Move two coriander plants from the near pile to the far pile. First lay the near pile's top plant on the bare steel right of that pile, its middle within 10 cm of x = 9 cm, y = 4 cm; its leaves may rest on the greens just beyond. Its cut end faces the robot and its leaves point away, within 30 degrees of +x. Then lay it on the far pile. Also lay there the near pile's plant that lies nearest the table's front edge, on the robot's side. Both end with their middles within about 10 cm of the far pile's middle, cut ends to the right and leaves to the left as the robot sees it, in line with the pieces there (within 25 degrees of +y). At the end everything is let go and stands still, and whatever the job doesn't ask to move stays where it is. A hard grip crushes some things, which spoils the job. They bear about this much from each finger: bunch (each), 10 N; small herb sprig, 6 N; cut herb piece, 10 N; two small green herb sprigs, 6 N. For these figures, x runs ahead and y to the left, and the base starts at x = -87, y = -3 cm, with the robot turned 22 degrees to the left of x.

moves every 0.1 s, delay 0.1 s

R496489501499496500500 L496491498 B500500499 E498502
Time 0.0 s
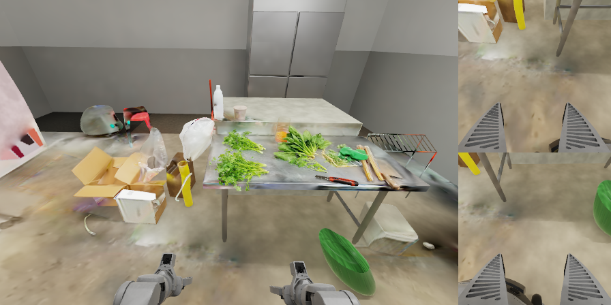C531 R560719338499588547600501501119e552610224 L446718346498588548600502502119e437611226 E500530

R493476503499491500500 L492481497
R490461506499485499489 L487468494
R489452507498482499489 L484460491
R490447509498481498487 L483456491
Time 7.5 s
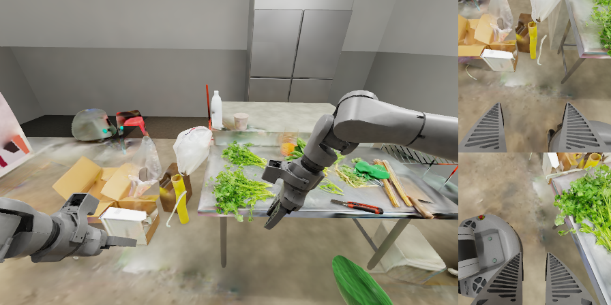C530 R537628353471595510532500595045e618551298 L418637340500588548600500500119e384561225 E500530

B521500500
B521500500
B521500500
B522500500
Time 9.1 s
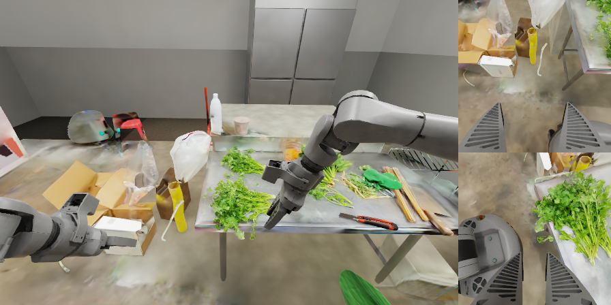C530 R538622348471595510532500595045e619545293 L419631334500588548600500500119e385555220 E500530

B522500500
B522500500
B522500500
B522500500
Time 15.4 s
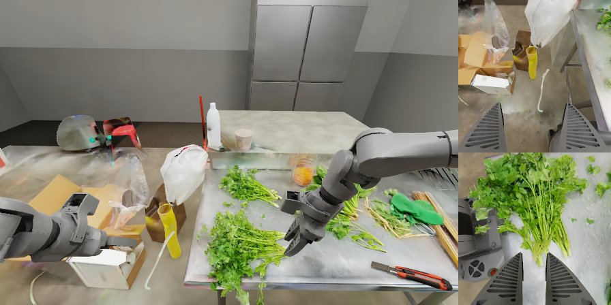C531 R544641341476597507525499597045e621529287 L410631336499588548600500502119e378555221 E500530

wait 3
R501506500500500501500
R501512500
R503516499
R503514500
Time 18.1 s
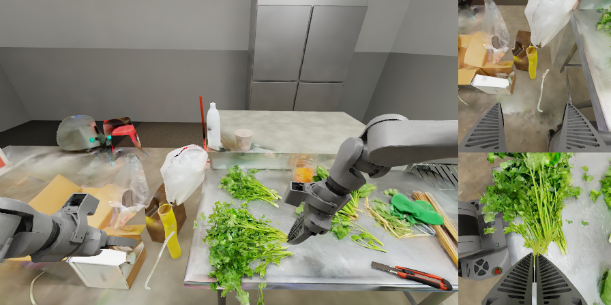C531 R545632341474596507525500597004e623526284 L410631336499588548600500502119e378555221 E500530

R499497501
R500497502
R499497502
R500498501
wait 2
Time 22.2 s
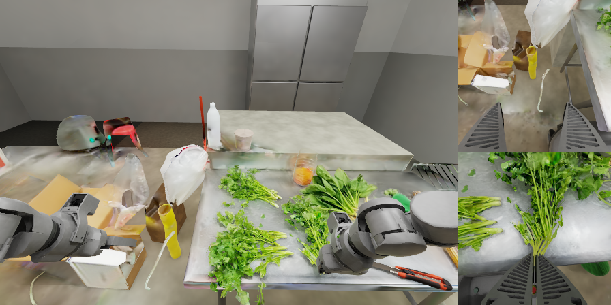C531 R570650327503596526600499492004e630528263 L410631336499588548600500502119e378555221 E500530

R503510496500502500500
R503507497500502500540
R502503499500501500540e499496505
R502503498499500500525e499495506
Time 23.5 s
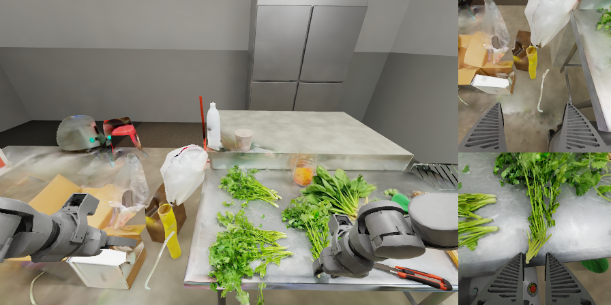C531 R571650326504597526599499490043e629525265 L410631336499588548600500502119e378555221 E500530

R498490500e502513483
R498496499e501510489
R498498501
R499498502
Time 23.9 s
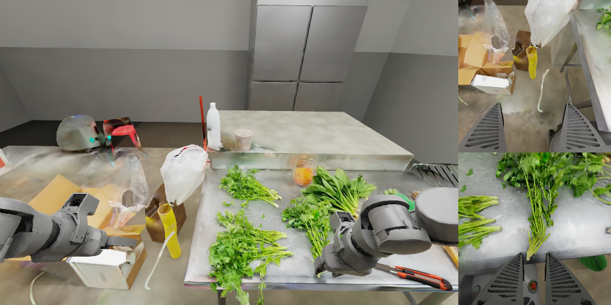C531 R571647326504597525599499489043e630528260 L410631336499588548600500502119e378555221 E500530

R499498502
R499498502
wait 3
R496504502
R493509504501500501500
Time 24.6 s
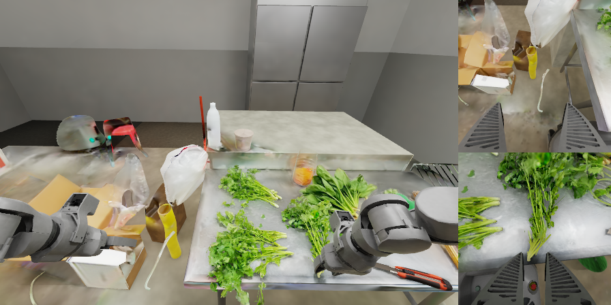C531 R570647327504597526599499490043e630528261 L410631336499588548600500502119e378555221 E500530

R492513499
R495514498e496491520
R497516498e496491521
R501515497
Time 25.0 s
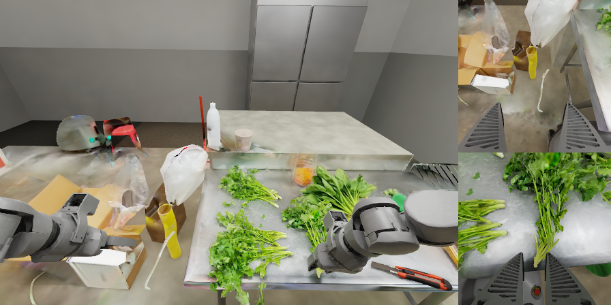C531 R567650329502596527600500491043e629527267 L410631336499588548600500502119e378555221 E500530

R501510497499501500464
R501504499500501500464
R501502500500501500482
R500501500
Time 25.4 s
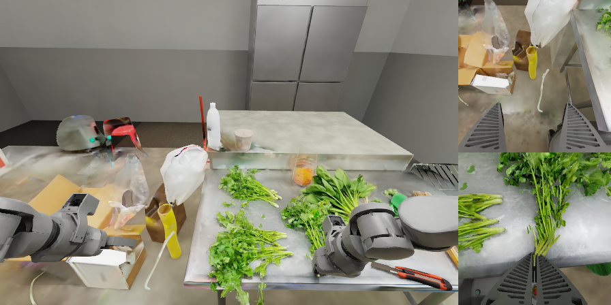C531 R567653328503596526600500490004e628526270 L410631336499588548600500502119e378555221 E500530

hold
hold
R501487499
R501473500
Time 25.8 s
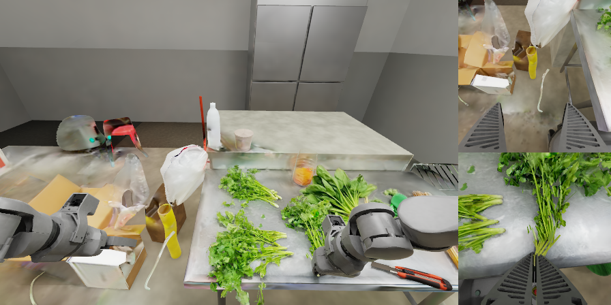C531 R567652328503596526599500490003e628526269 L410631336499588548600500502119e378555221 E500530

R499465509501492500500
R498463517502485500500e501477492
R500471522502482500500e499476498
R502479525503481500500
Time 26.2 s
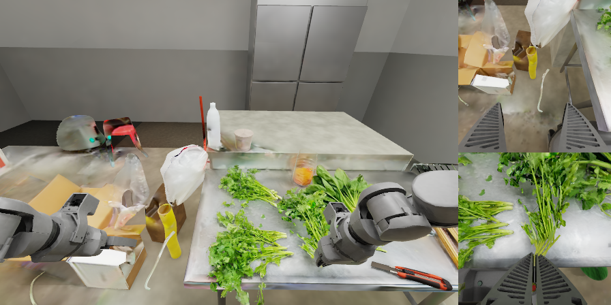C531 R566641330499596526600500503004e629520266 L410631336499588548600500502119e378555221 E500530

R504485522502481499500
R504487519501481499500
R503486520501481499500e499502502
R504486520501481500500e500508501
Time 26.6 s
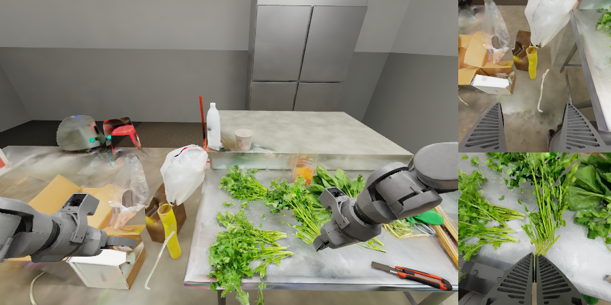C531 R566634339492596528595500530004e628514268 L410631336499588548600500502119e378555221 E500530

R503491515500481501500
R503490515500481500500
R503489516501482499500
R503489517501482500500e498501508
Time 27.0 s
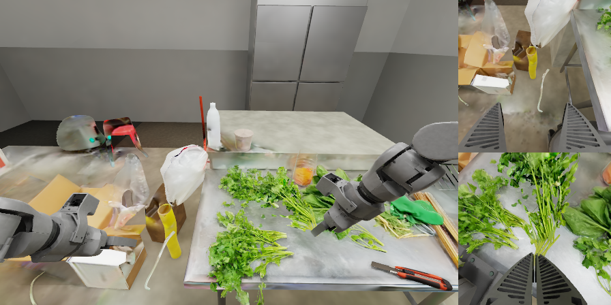C531 R566629347483595526583500555004e627514270 L410631336499588548600500502119e378555221 E500530

R503489517500481500500e497502509
R503492514499482500500
R503492514499482500500
R501488518500482501500
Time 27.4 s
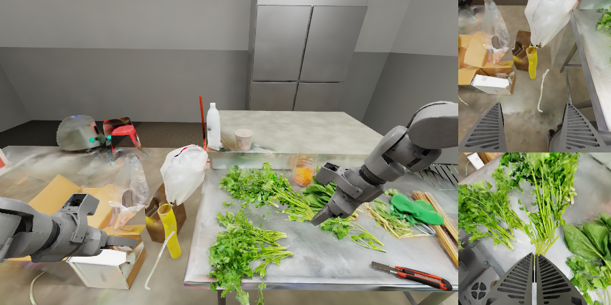C531 R567625354476595521565499576004e626513273 L410631336499588548600500502119e378555221 E500530

R501489517501485501500
R500492514501487500500e497501508
R500496507500493500500e499505504
hold
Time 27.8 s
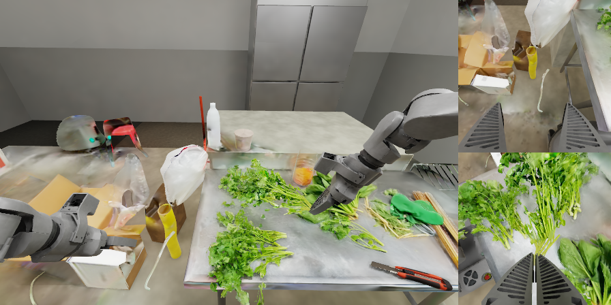C531 R567620360472594517549499587004e624510277 L410631336499588548600500502119e378555221 E500530

R501502499
hold
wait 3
R501500504501500500500e500501501
R504500517503500500500e498502505
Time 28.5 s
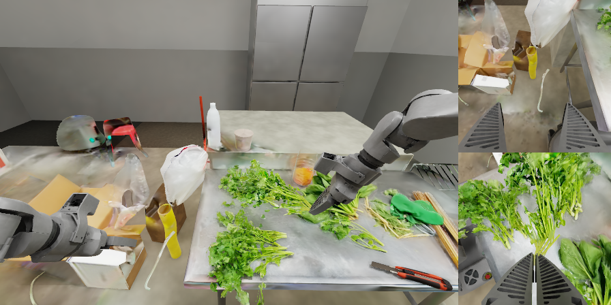C531 R567621360471594516548499588004e624511278 L410631336499588548600500502119e378555221 E500530

R508501535505499499500e495504512
R510503549507498499500e492507520
R511507556508497499500e489511524
R509509561509496499500e487516528
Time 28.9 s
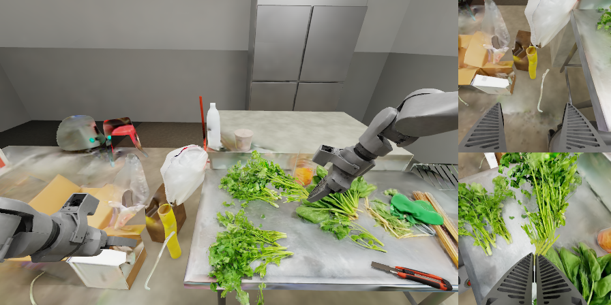C531 R570620377472593525546491588004e622514283 L410631336499588548600500502119e378555221 E500530

R506512563509495499500e484522531
R502518559508494499500e482528531
R498524553507493499500e480533530
R495529544506492500500e480537526
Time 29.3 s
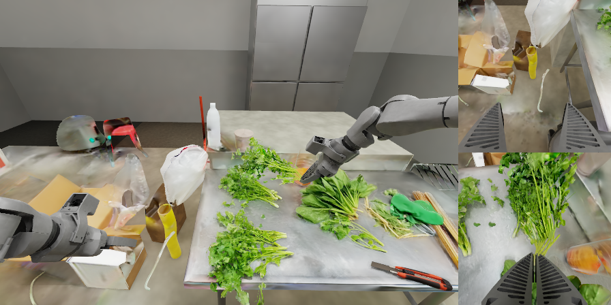C531 R572621404470588536540477589004e615522294 L410631336499588548600500502119e378555221 E500530

R493533535505492500500e480539522
R493536524504494500500e481539516
R492537515502495501500e482536512
R494534507501496501500e485531508
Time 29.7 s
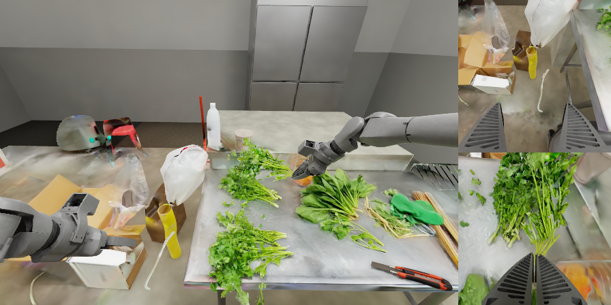C531 R570631419466585541531469590004e608536302 L410631336499588548600500502119e378555221 E500530

R495527503501496501500e488525505
R496519499e493516502
R498510499e496507501
R498503500
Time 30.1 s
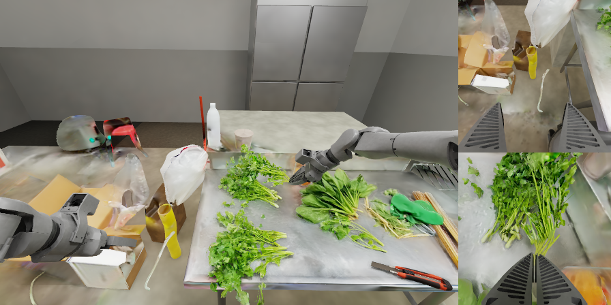C531 R568640421464584540528469591004e604544304 L410631336499588548600500502119e378555221 E500530

hold
hold
R498500499
R498500499
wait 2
R499505500
R499512500
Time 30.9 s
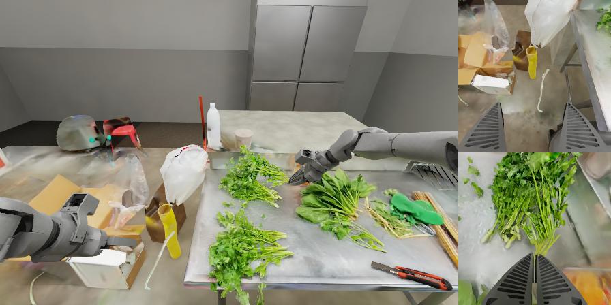C531 R568640421464584540527469591004e603545305 L410631336499588548600500502119e378555221 E500530

R500516500
R500511500
R500510501
R500512502
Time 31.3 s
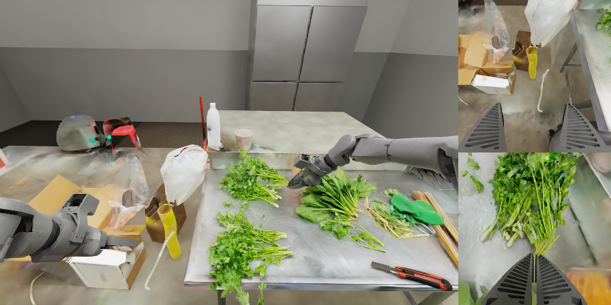C531 R568645420464584540527469591004e602548305 L410631336499588548600500502119e378555221 E500530

R500515502
R499510501
R499505500500500500532
R500501501500500500532
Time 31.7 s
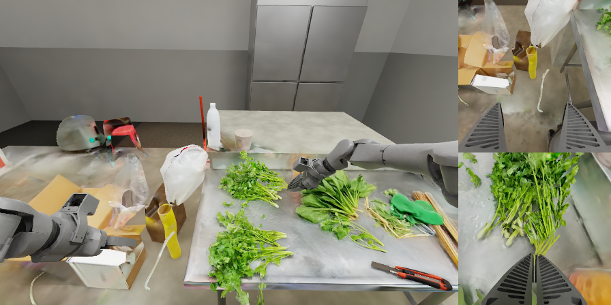C531 R568649421464584540527469591010e599551306 L410631336499588548600500502119e378555221 E500530

R500500501500501500518
R500499501
hold
R501498502
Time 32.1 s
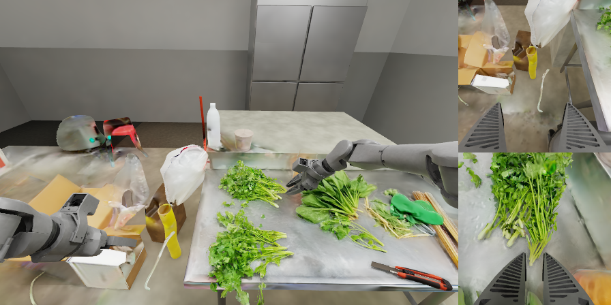C531 R567650420464584539527469591033e599551306 L410631336499588548600500502119e378555221 E500530

R501499501
R503487499
R504475497500499499500
R499467482498497497500
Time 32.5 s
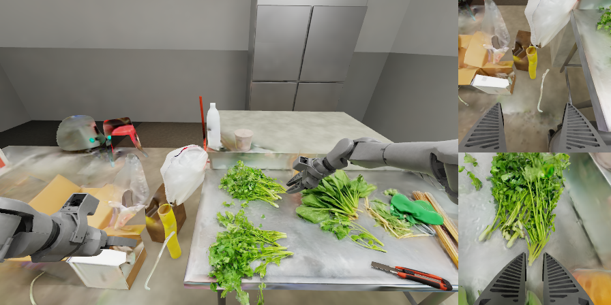C531 R567646420463584540527469591033e601548305 L410631336499588548600500502119e378555221 E500530

R493466467496495494500
R488463460495494494500
R487463460495493494500
R486466459495493493500
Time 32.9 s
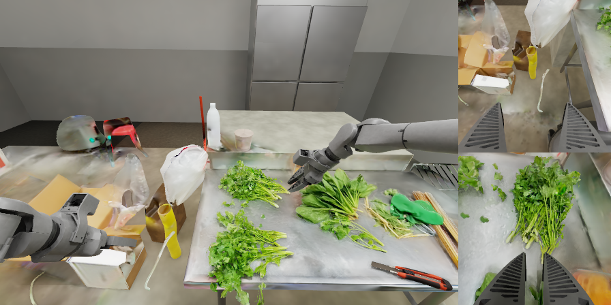C531 R564634407467589532519474595033e610535301 L410631336499588548600500502119e378555221 E500530

R485466458495493493500
R485466458495494493500
R486467458496494492500
R489473465497495493500
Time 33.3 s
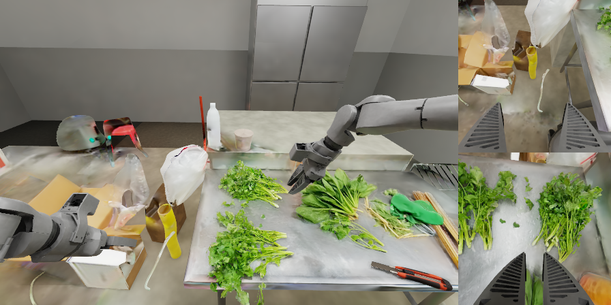C531 R557621390473594522508480598033e614523297 L410631336499588548600500502119e378555221 E500530

R492478473497496495500
R498489486498498497500
R500497495
R502502497
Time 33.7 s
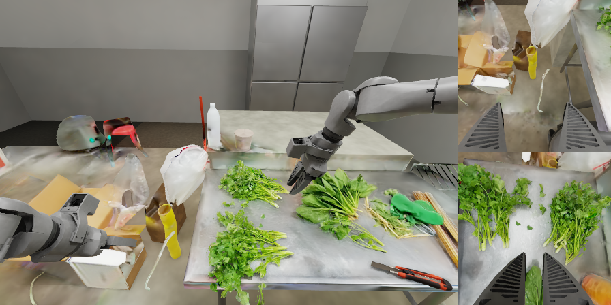C531 R554614381477596518503482598033e614517295 L410631336499588548600500502119e378555221 E500530

R502503497
R502503498
R502503498
R501502498
R501502499
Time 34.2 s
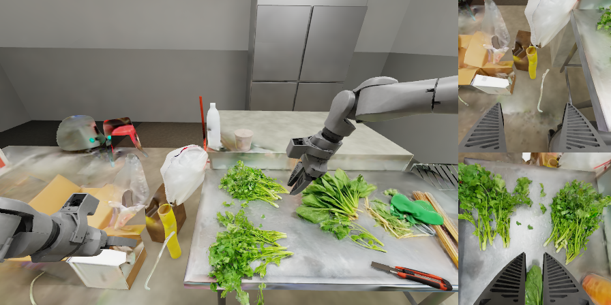C531 R554614381477596517503483598033e614517295 L410631336499588548600500502119e378555221 E500530

hold
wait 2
R491511491499498499500e497500504
R470538467495496495500e487500515
R454566433491492490500e474501527
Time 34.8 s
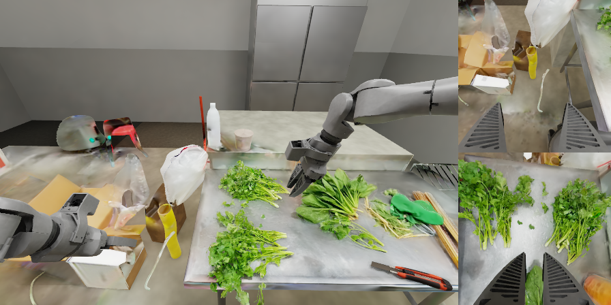C531 R552618378479596516501483599033e613517297 L410631336499588548600500502119e378555221 E500530

R461581404489488485500e466504533
R480573399489487484500e466506530
R495547426492490488500e474505521
R499520466497495494500e487503510
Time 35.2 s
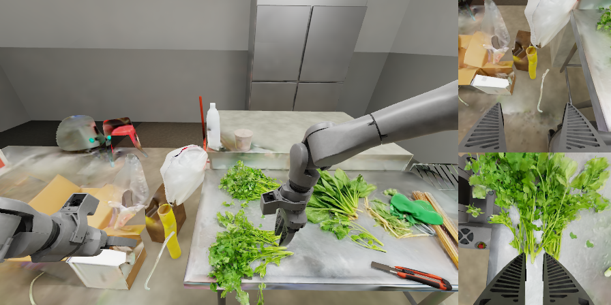C531 R540645346496600502486497599033e603517307 L410631336499588548600500502119e378555221 E500530

R499505491
R499501497
R498500498
R498500498
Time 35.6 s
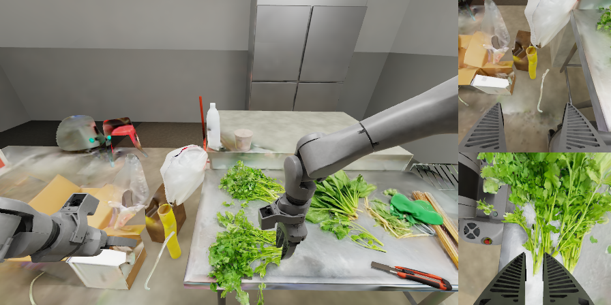C531 R541648341500600501483499599033e600518309 L410631336499588548600500502119e378555221 E500530

hold
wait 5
R500501501
R500502501
R500503501
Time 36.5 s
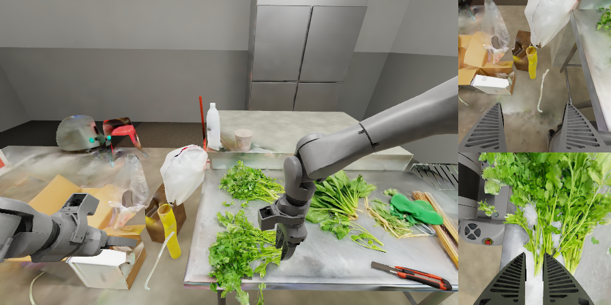C531 R540648340500600500483500599033e600518309 L410631336499588548600500502119e378555221 E500530

R500503502
R500503502500501500500
R501503502
R501503502
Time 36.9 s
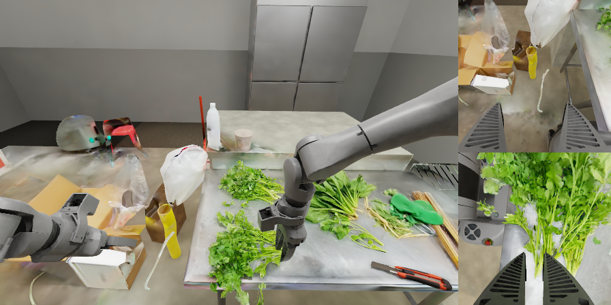C531 R540649340500600500484500599033e600519309 L410631336499588548600500502119e378555221 E500530

R501502502
R501502502
R501503502
R501503502
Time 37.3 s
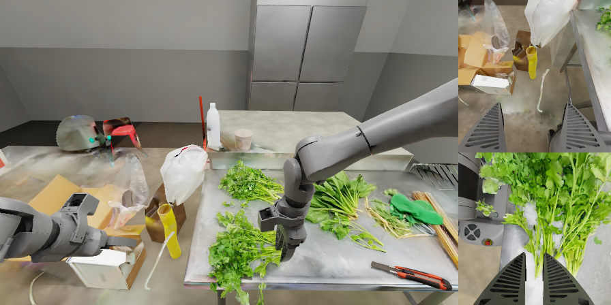C531 R540650340500600500484500599033e599519309 L410631336499588548600500502119e378555221 E500530

R501503502
R501504502
R501504503
R500504503500501500500
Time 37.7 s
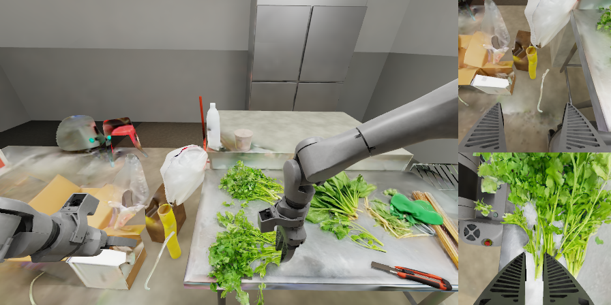C531 R540651340500600500484500599033e599520309 L410631336499588548600500502119e378555221 E500530

R501503502
R501502501
R500502501
R500503501
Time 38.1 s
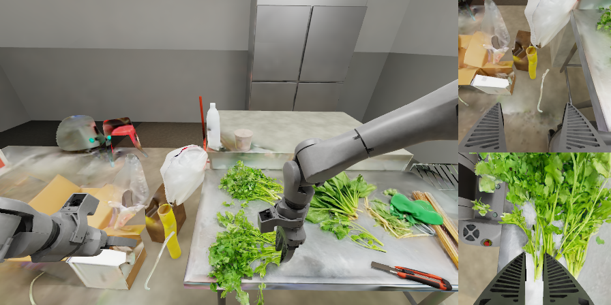C531 R541652340500600500485500599033e599521309 L410631336499588548600500502119e378555221 E500530

R500503502
R500503502
R500503502
R500503501
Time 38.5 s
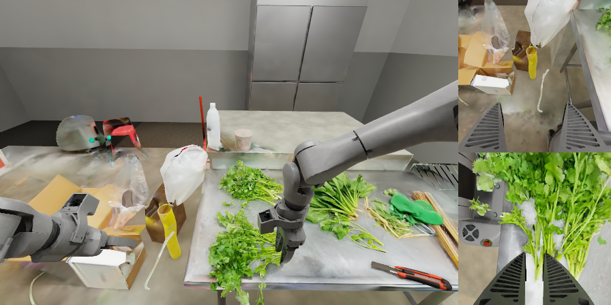C531 R541653340500600500485500599033e599522310 L410631336499588548600500502119e378555221 E500530

R500502502
R500502502
R500503502
R500503501
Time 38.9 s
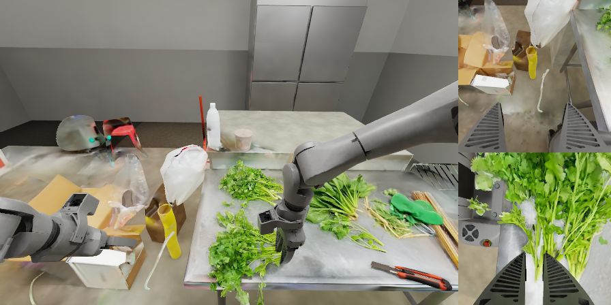C531 R541654340500600500486500599033e599522310 L410631336499588548600500502119e378555221 E500530

R500503502
R500502502
R500502502
R500503502
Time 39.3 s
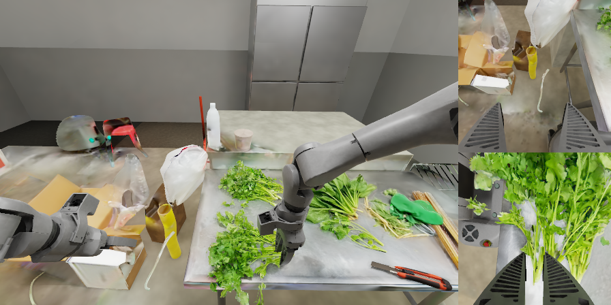C531 R541655340500600499486501599033e599523310 L410631336499588548600500502119e378555221 E500530

R500503502
R500503502
R500500500
hold
hold
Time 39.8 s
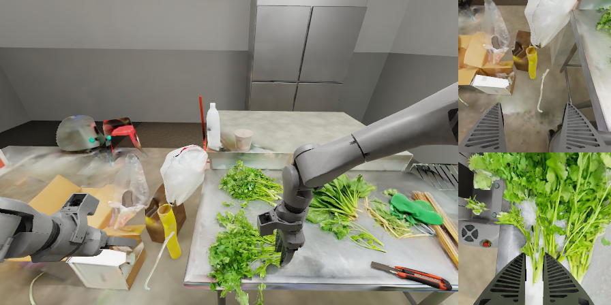C531 R541655340500600500486500599033e599523310 L410631336499588548600500502119e378555221 E500530

R500499500
R501498500
R501498500
R501498501
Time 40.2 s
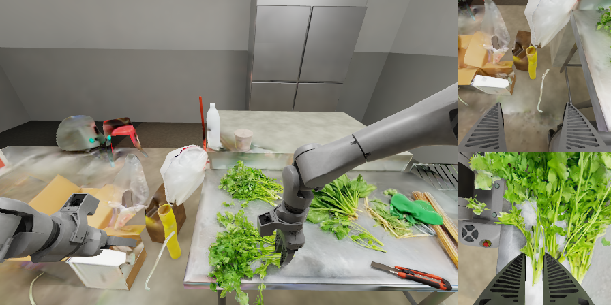C531 R540655340500600500485500599033e599523310 L410631336499588548600500502119e378555221 E500530

hold
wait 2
R501500501499500500495
R501500501500500500495
R501500502500500500495
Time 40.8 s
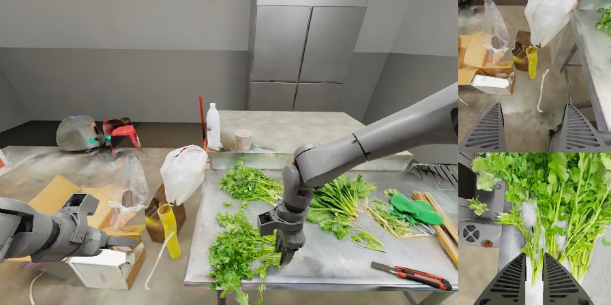C531 R540654340499600499485501599031e599523310 L410631336499588548600500502119e378555221 E500530

R501501501500500500495
R501501500500500500495
R500501501500500500495
R500500501500500500495
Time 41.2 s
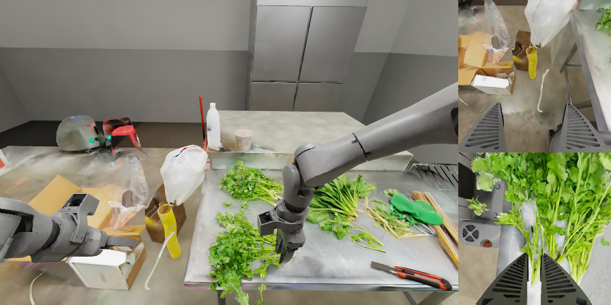C531 R540654340499600499485500599023e599522310 L410631336499588548600500502119e378555221 E500530

R500500500500500500495
R500501499500500500495
R500500499500500500495
R500500499500500500508
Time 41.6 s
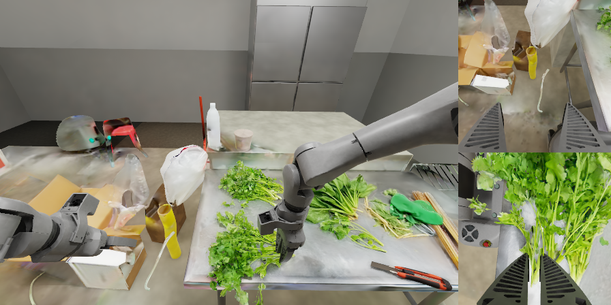C531 R541654340499600500485500599021e599522310 L410631336499588548600500502119e378555221 E500530

R500489499
R500478500
R501462501
R500450502
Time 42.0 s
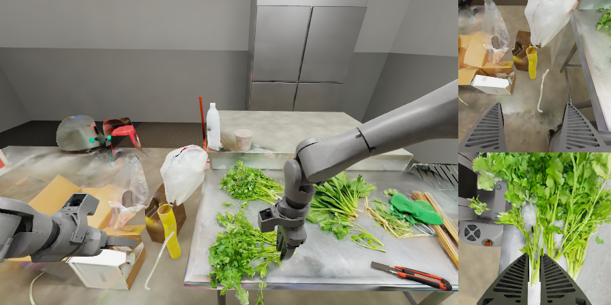C531 R541649340500600499485501599021e600519309 L410631336499588548600500502119e378555221 E500530

R500448514502504502500
R500452525503508504500
R503460536504512507500
R504465543504515508500
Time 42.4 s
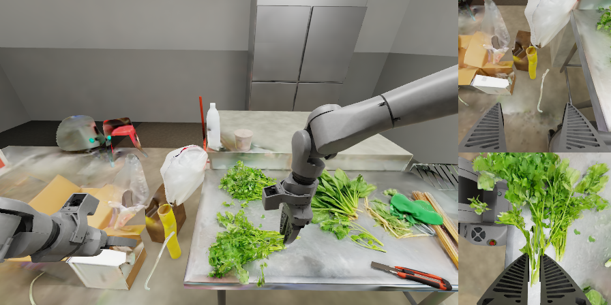C531 R542631345496600501492499600021e603510304 L410631336499588548600500502119e378555221 E500530

R503469544504516509500
R502470544505516509500
R502476535504513507500
R502480529504510505500
